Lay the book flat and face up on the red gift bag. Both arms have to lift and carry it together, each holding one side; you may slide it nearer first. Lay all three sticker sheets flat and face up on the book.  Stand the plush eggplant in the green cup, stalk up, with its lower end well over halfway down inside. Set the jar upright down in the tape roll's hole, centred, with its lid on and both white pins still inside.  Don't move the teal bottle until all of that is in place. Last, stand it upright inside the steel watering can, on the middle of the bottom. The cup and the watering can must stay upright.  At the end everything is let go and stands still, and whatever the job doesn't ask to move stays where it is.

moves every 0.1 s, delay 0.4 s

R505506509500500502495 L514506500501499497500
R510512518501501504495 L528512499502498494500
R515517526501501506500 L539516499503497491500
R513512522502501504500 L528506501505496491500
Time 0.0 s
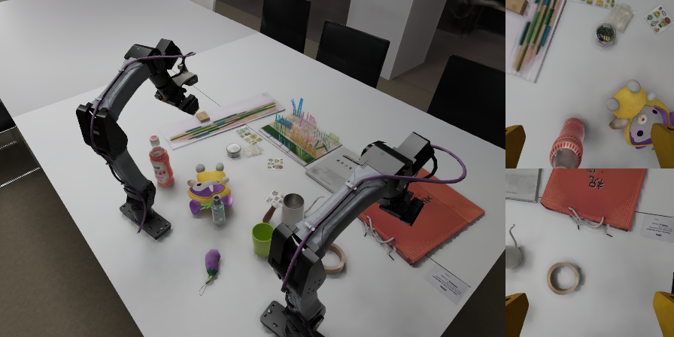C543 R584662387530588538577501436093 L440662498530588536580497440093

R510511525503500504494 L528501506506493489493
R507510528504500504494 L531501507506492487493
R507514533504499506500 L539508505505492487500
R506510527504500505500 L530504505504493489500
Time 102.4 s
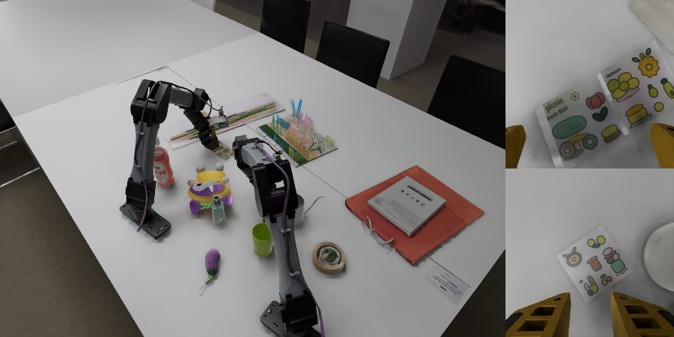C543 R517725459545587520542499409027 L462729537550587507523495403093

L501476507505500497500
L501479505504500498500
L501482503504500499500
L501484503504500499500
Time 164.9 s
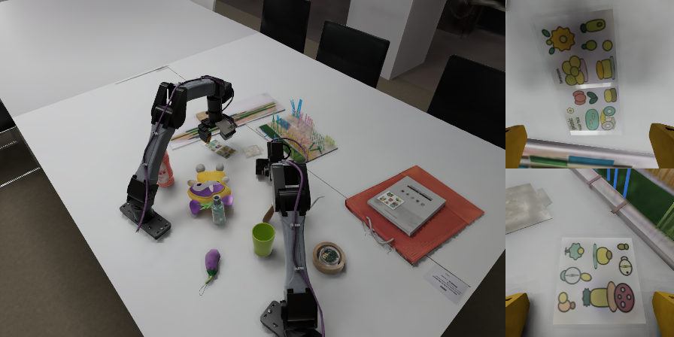C543 R523738504503564577600500496092 L466724535501600496429498430091

R501504499
R502504499
R502504498
R502504498
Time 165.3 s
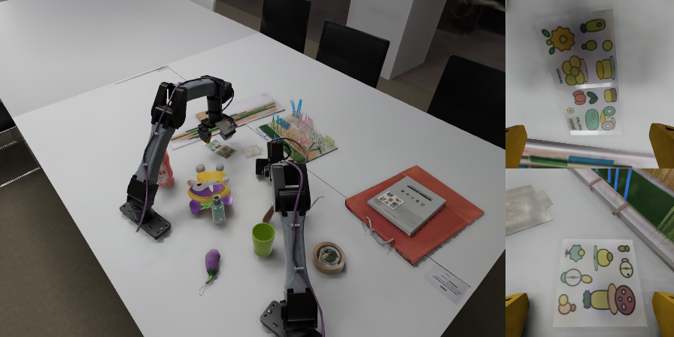C543 R523738505503563578600500496092 L466724535501600496429498430091

R502503498
R502503498
R502503498
R501503498499500500467
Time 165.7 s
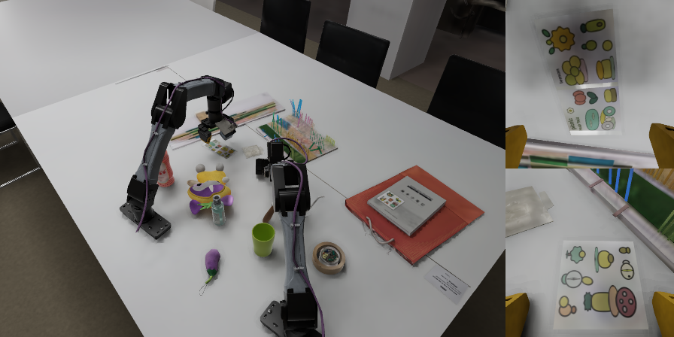C543 R523738505503562578600500496092 L466724535501600496429498430091

R501503498499500500467
R501503498499500500482
R500503498499500500493
R500503498499500500493
R500503498499500500493
R500503498
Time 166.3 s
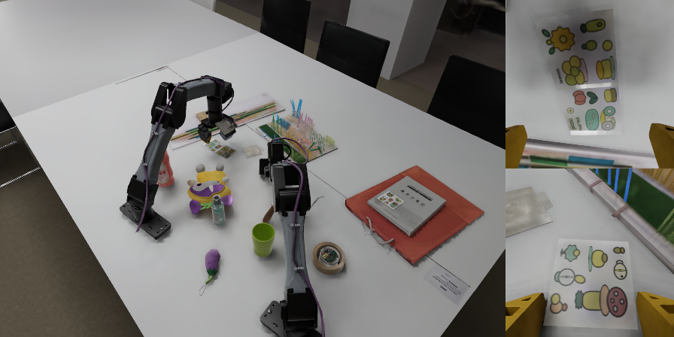C543 R523738505503562578600500497066 L466724535501600496429498430091

R500503498
R500503498
R500503498
R500503498
R500503498
R500503498
R500503498
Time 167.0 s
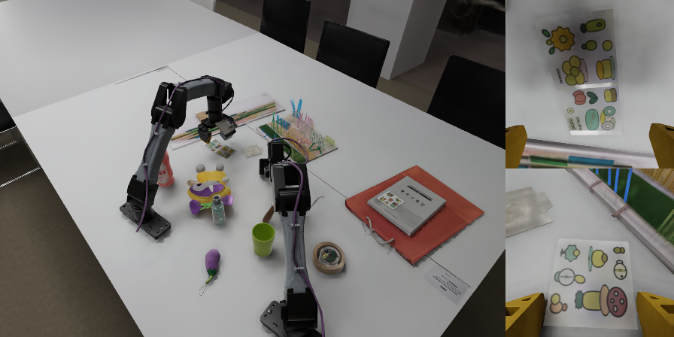C543 R523738505502562579600500497066 L466724535501600496429498430091

R500503498
R500503498
R500503498
R500503498
R500503498
R500488498
R501474497
R500458495500501500490
R500441494
R500426491504501500490
R500428497508501500490
R500415499513501501490
R500424505513501501490
R502418501514502501490
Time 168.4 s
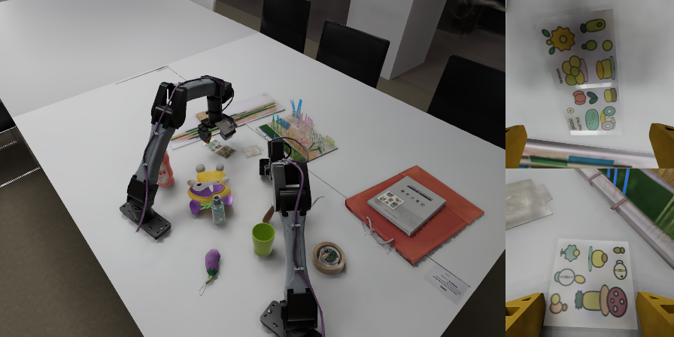C543 R524738503503565576600500497066 L466724535501600496429498430091

R502427504514502501490
R504418499515503501490
R504425502514502501490
R513422493514504501490
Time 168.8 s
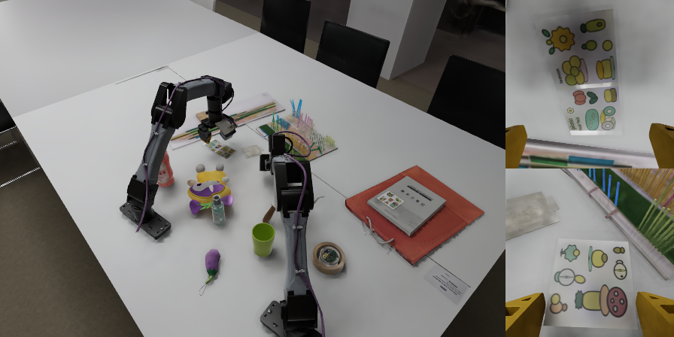C543 R524728499503566575600500497066 L466724535501600496429498430091

R522419485514506501490
R520428488513506501490
R525435489512508501490
R529447489511509500490
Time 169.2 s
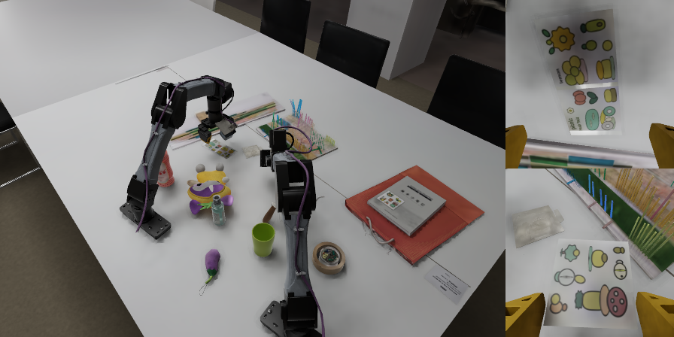C543 R524720496503564576600500496066 L466724535501600496429498430091

R535458482508511500490
R529456489510509500490
R532453493511510499490
R534453493512511499490
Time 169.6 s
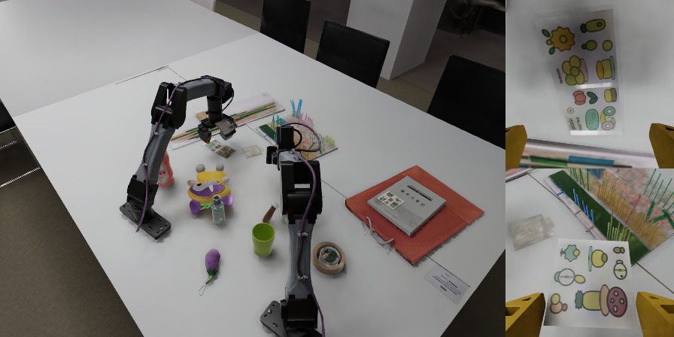C543 R531713490506564577600501492066 L466724535501600496429498430091

R540455490511512498490
R533453495512511498490
R534454498513511498504
R535457497513511497500
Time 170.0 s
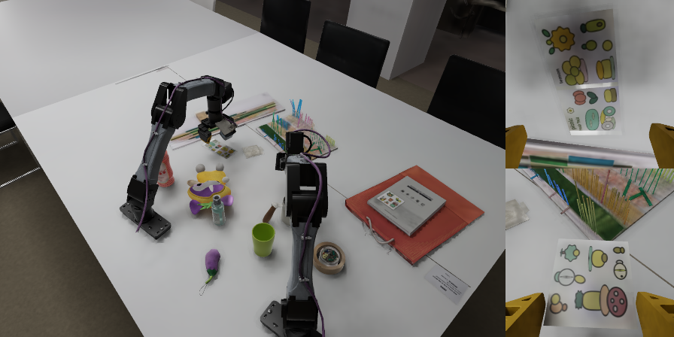C543 R540716483511567573599501485066 L466724535501600496429498430091

R541460494512513497490
R535456501514511497490
R536453503515511496490
R537453503515512496490
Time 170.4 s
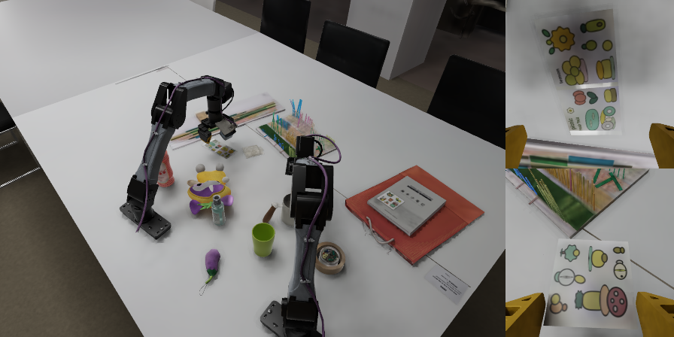C543 R550718477517570570597500477066 L466724535501600496429498430091

R543456500514513496490
R536454504515511495490
R538453504515512495490
R540453505515512494490
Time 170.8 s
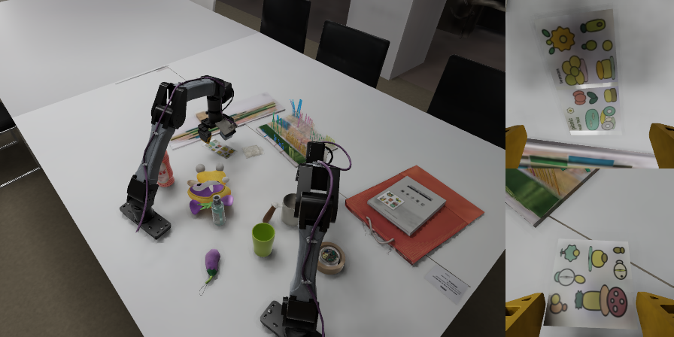C543 R559722472522572565595499468066 L466724535501600496429498430091

R547454503515514494490
R540455505515512494504
R540457504514512494500
R541459504514512494490
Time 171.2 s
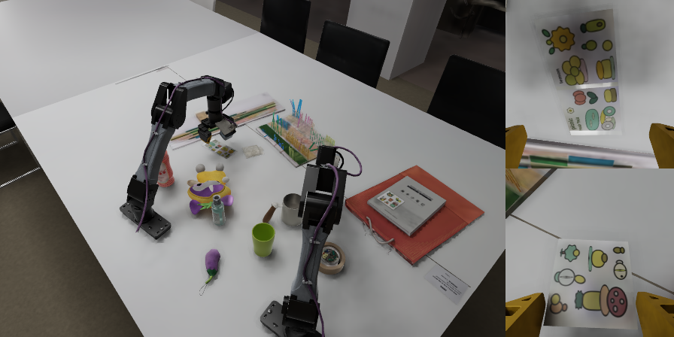C543 R569724468528573562592499460066 L466724535501600496429498430091

R548461502513513494490
R541462505513511493490
R542464506512511493490
R544465509512512493490
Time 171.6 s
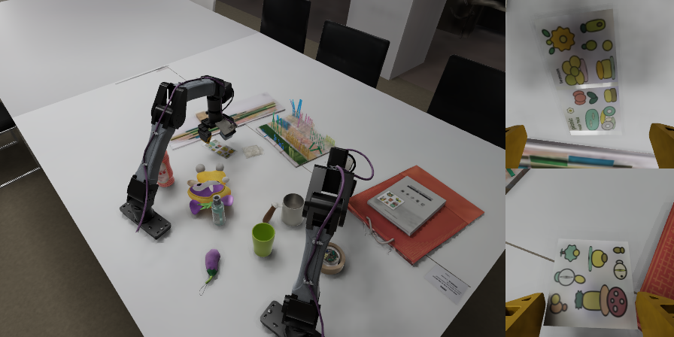C543 R580724465535572560587499451066 L466724535501600496429498430091

R551468508512513493504
R545466511512512493500
R546465511512511492490
R547463513512511492490
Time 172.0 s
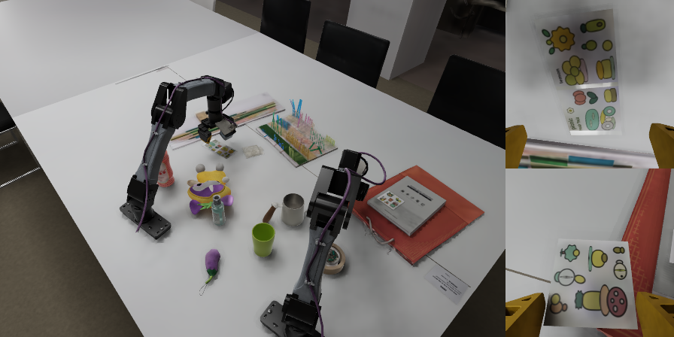C543 R590723461540572557582499443066 L466724535501600496429498430091

R555464513512512492490
R547465512511511492490
R546466510510511492504
R545467512509510492500
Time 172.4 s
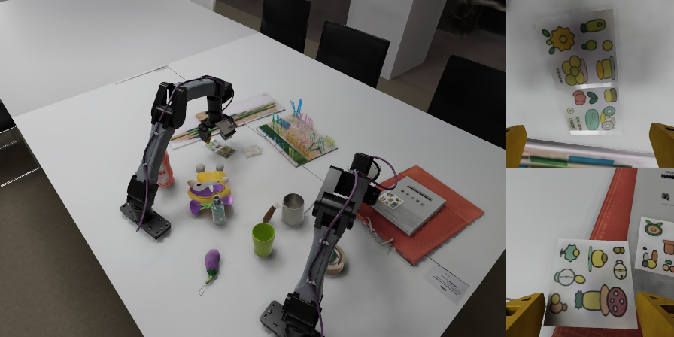C543 R601725458545572553577499436066 L466724535501600496429498430091

R549467512508511492490
R545469508507510493490
R539471507506510494490
R532471509506508494490
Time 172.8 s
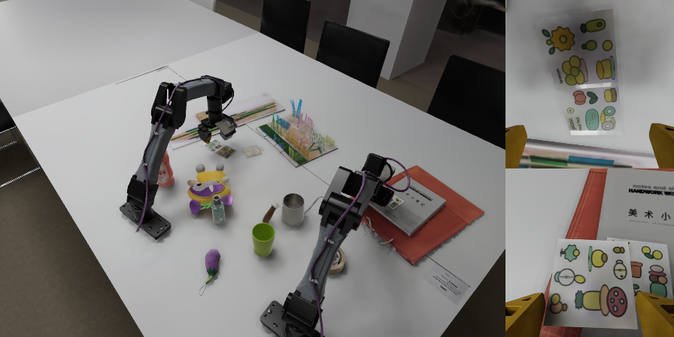C543 R612725458551570551571499430066 L466724535501600496429498430091

R529470511506507494504
R527470510506506494500
R525470509506506494490
R524470508506506494490
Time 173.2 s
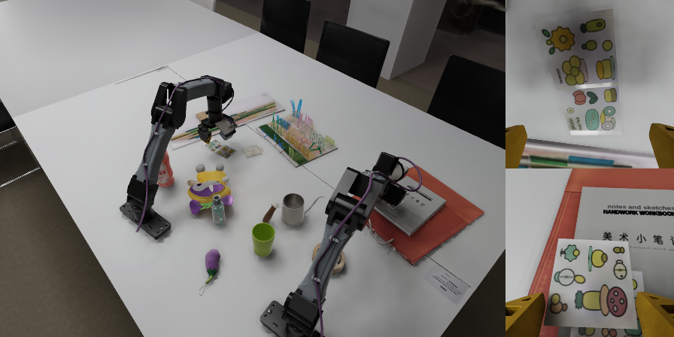C543 R623725459555568548566499425066 L466724535501600496429498430091

R522470508506506494490
R522470508506506494490
R522470508506506494504
R520470508506505494500
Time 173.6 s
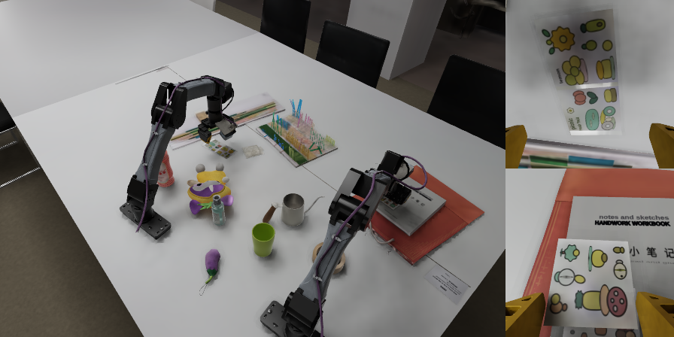C543 R628725460556568546564499423066 L466724535501600496429498430091

R517470507506505494490
R515470507506504494490
R513469508506504494490
R514469508506504493504
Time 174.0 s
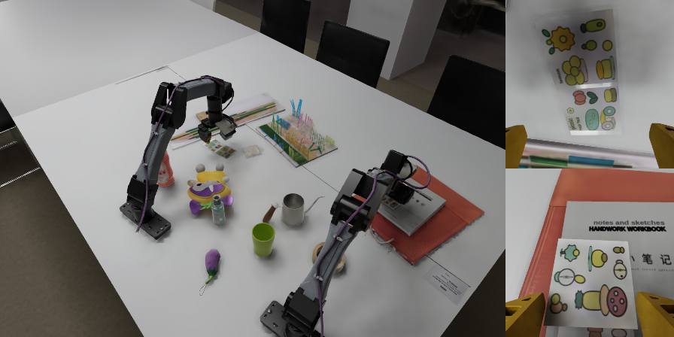C543 R631725461557568545563499422066 L466724535501600496429498430091

R514469508506504493500
R512473507506504494490
R508480505504503496490
R504488503503502497490
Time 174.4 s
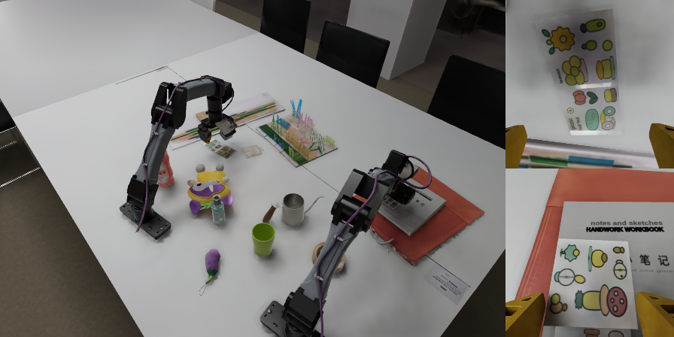C543 R631725460557569545562499422066 L466724535501600496429498430091

R502492502502500498504
R501495502
R500495502502499499490
R500495502
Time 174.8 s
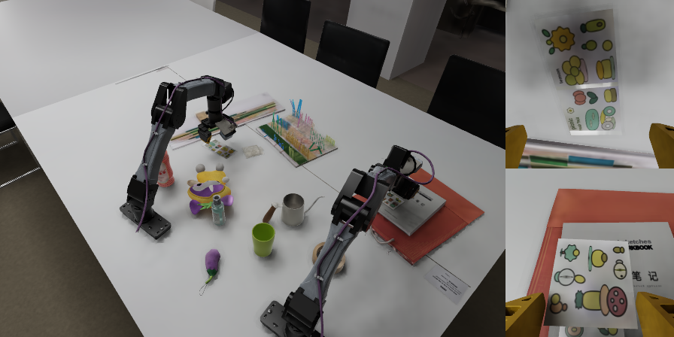C543 R634719462561565545560500420066 L466724535501600496429498430091

R500496502
R500497502501499499504
R499498501
R499499500500499500490
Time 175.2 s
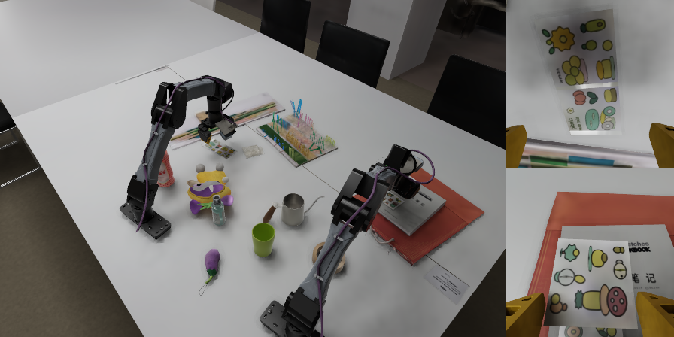C543 R635719462562564545559499419066 L466724535501600496429498430091

hold
hold
R498500500500500501504
hold
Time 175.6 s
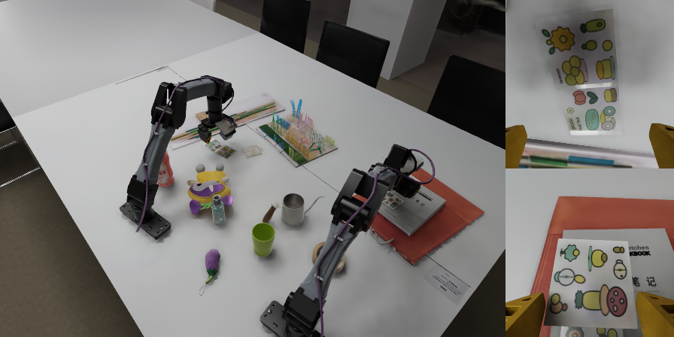C543 R635718463563563546559500419066 L466724535501600496429498430091

R498500500500500500490
hold
hold
R498500500500500500504
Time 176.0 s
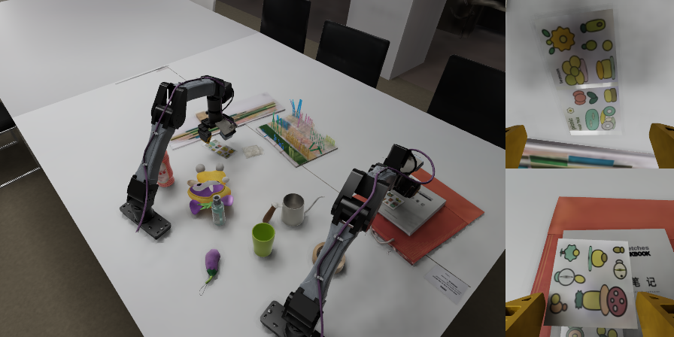C543 R635718463563563546559500419066 L466724535501600496429498430091

R502511503
R505518506500500500490
R508524508
R509531508
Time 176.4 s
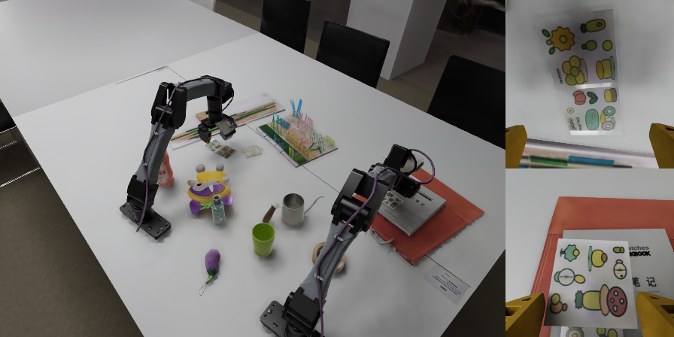C543 R635718463563563546559500419066 L466724535501600496429498430091

R509532508499500501504
R509524508
R509516508501500500490
R509511507
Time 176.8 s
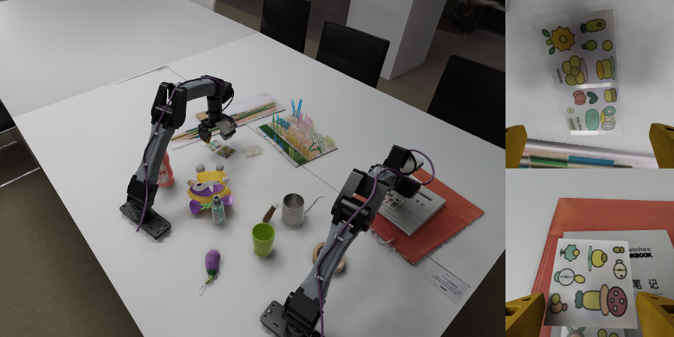C543 R636720463563562546559500419066 L466724535501600496429498430091

R508513506
R507517504501500499504
R506519504
R506519503500501500490
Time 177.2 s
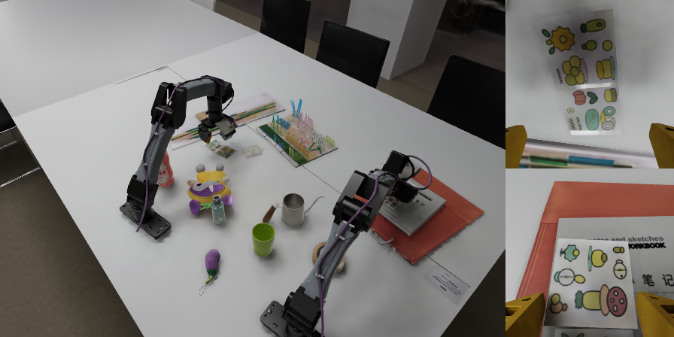C543 R636726464562564545559500419066 L466724535501600496429498430091

R505518501
R504518500499501501504
R504516501
R504516500499500501490
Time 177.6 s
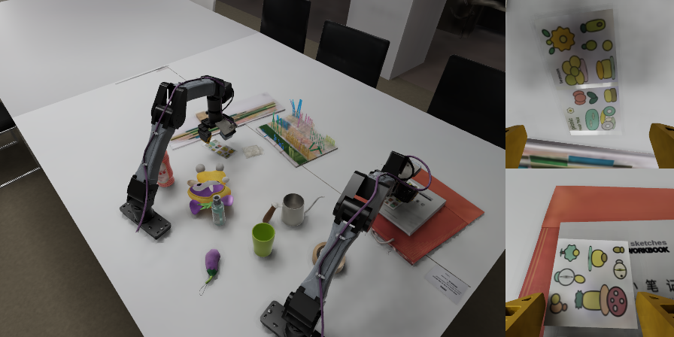C543 R637727465563562547559500419066 L466724535501600496429498430091

R504516500
R504513500
R503506501500500500504
R503497503
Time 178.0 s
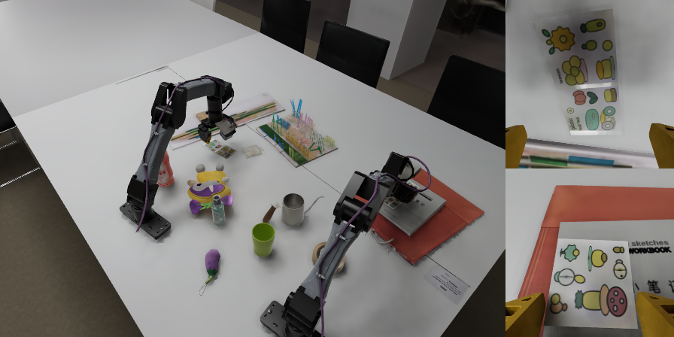C543 R637727465563562547559500419066 L466724535501600496429498430091

R501497502501500500490
R501498502
R500499501500500500504
hold
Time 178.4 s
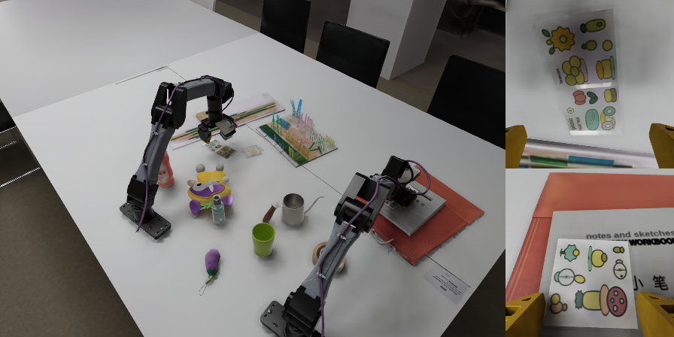C543 R638732465563563546559500419066 L466724535501600496429498430091

R499502499499500500490
R499502499
R499502499
R499502499499500500504
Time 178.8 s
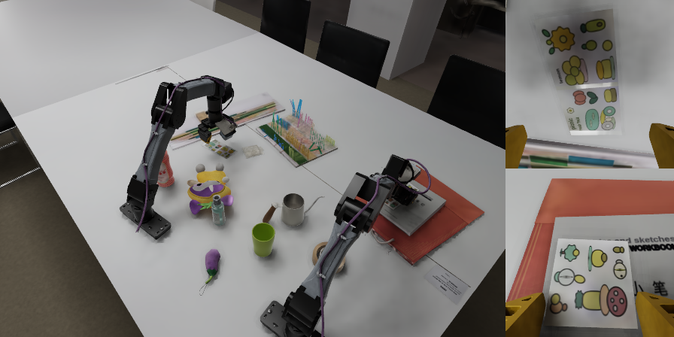C543 R638731466563562546559500419066 L466724535501600496429498430091

R499502499
R499502499499500500490
R499502499
R499502499499500500518
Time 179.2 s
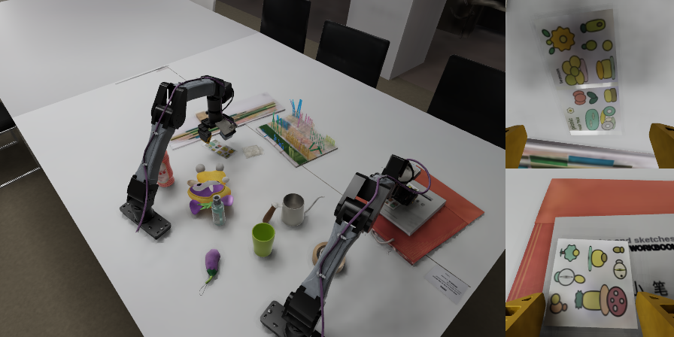C543 R638731466563562546559500419066 L466724535501600496429498430091

R499502499499500500518
R499502499499500500514
R499502499
R499502499
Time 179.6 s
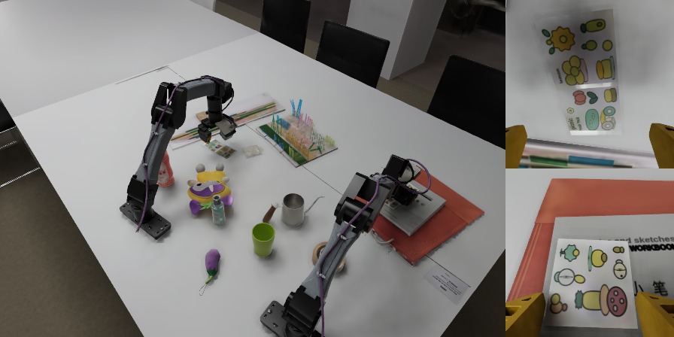C543 R638731466563562546559500419068 L466724535501600496429498430091

R499502499
R499502499
hold
hold
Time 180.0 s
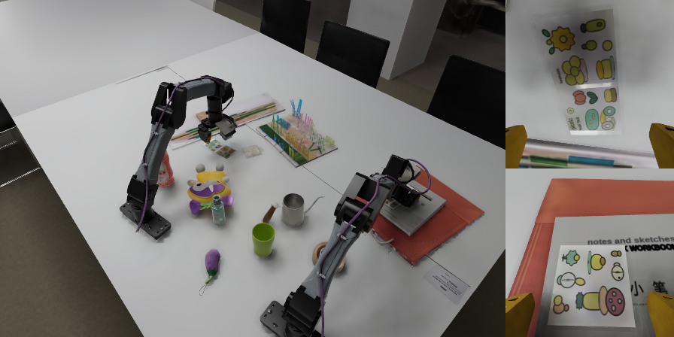C543 R638731466563562546559500419083 L466724535501600496429498430091

hold
R499502499
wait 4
R500502499
hold
hold
hold
L501511499500496500500
L502519499500492500500
L503526499500489500500
L504525501501489500500
L506523502502490499500
L505520502502492500500
L505519502501494500500
L505518502501496500500
L503520502
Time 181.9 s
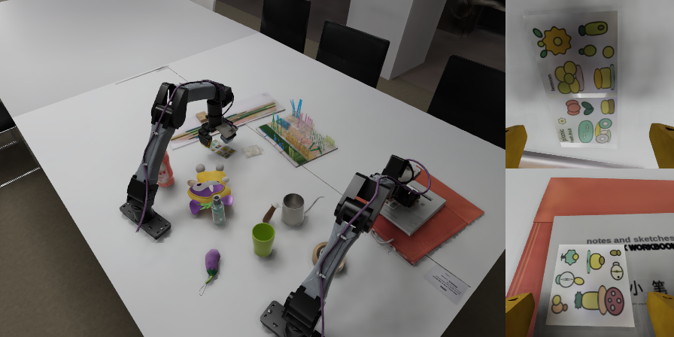C543 R638731465563563546559500419083 L465729534501600495435497424091

L502522500
L502523500
L502522499
L502519499
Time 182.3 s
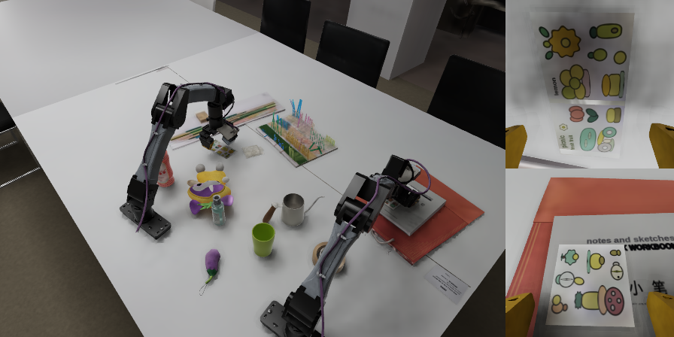C543 R638731465563563546559500419083 L466731535502600497438499421091

L502516499
L502515499
L502515499
L501515498
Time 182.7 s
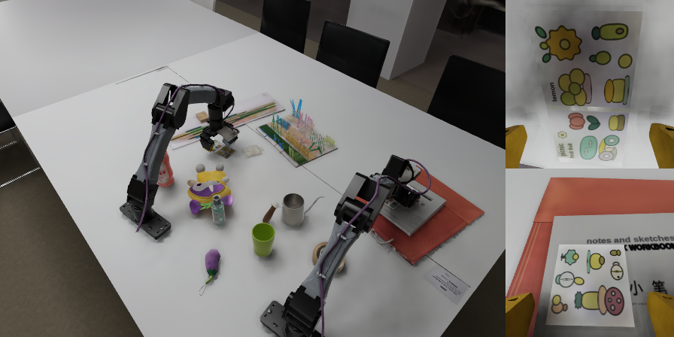C543 R638731465563563546559500419083 L466734535502600497439499421091

L501513498
L500507499
L500503500
L500503500
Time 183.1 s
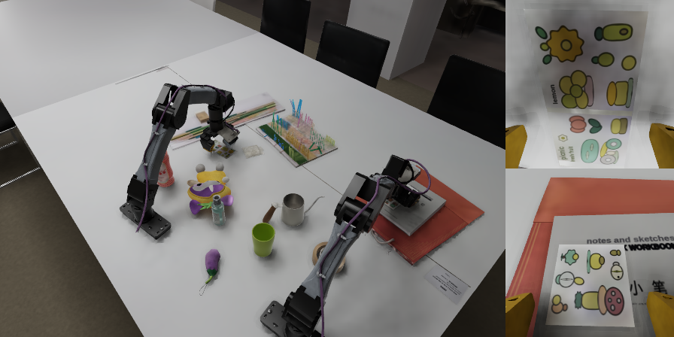C543 R638731465563563546559500419083 L466735535502600497439499421091

L500503500
L500503500
L500504500
L500503501
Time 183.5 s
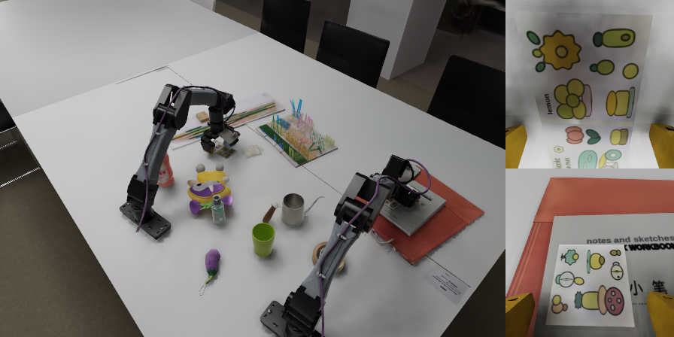C543 R638731465563563546559500419083 L466737535501600496440498420091

L500503501
L500503501
L500503500
L500503501
L500503500500501500468
L500503500500501500468
L499503499499501501483
L499503499499501501494
L499503499499501501494
L499503499499500501494
L499503499499500500504
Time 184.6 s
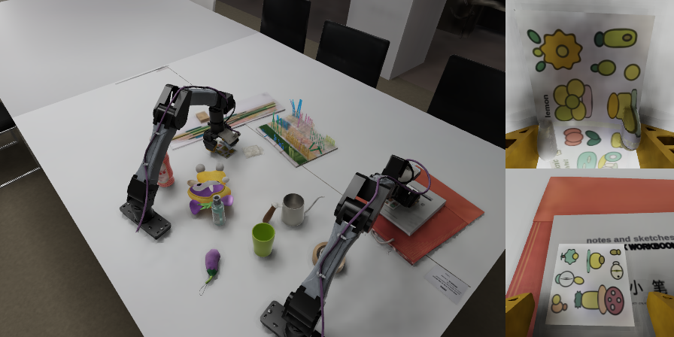C543 R638731465563563546559500419083 L467737535502600497440499420066

L499503499
L499503499
L499503499
L499503499
L499503499
L499503499
L499503499
L499503499
L499503499
L499503499
L499503499
L499503499
R499489500 L499489499
R500478500 L499475499
R500467500 L503459495500502500500
R501454501 L508443490501504499500
R495439502503499498500 L519435477502509499500
R490424503506497497500 L527429467503514498500
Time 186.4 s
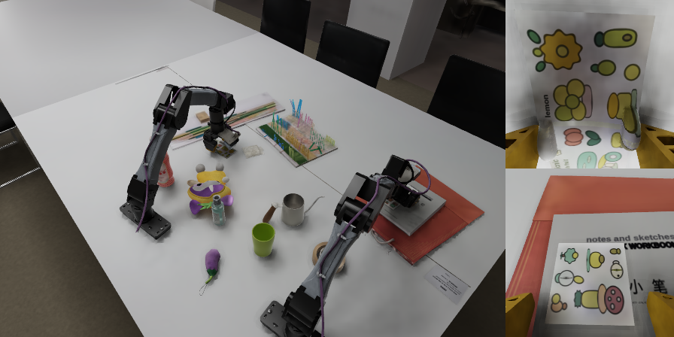C543 R638732465563564545559499419083 L467737535501600497440498420066

R493425505507497496500 L520436473504511497500
R492422506509496495500 L520445474504512497500
R487430506508495495500 L519457474503512497500
R481435506508494496500 L521466471502513498500
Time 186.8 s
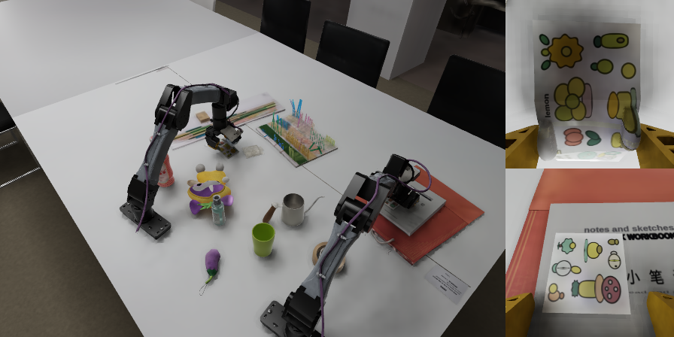C543 R637731463560568542559498419083 L471731532500600495436496423066

R475436505507492496506 L526470466502515498500
R471436505508491496506 L527473464502516498500
R470437505508491496500 L525476464501515498500
R468447505506491497500 L523477466502515498500
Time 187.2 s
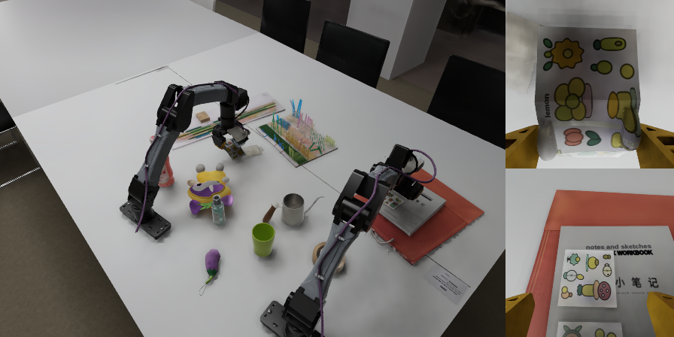C543 R636719463561565545560498420083 L480725523499600495427496432066

R467456505505490498500 L524478468502515497500
R465465504504490499500 L525479468502515497500
R464476504502489501505 L527481469503515496500
R465482504501489501505 L528484470502515496500
